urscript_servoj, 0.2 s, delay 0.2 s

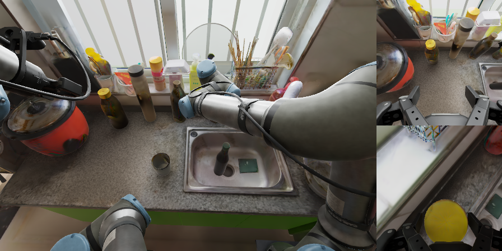R joints -55 -118 -93 -56 70 85, 655 -119 88, 23 -28 -93, -77 -64 0, 87. L joints -45 -55 -110 -84 71 40, 381 375 414, 49 -1 -87, 1 -100 2, 88. Camera 21 -3 747, 61 4 -79, 4 -100 -2
servoj([-0.9518, -2.0639, -1.6263, -0.9807, 1.2289, 1.4878]) # right
rq_move(1) # right
servoj([-0.7901, -0.9525, -1.9247, -1.4737, 1.2399, 0.6994]) # left
rq_move(0) # left

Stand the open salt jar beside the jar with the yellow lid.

servoj([-0.9407, -2.0156, -1.6163, -1.0436, 1.2285, 1.4992]) # right
